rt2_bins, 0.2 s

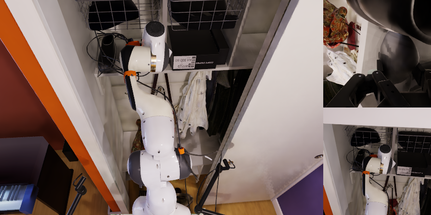R 646 42 1021, 53 11 -84, 82 19 54, 48. Camera -241 8 1720, 64 -2 -77, -3 -100 0

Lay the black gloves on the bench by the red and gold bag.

0 128 128 128 128 127 128 233
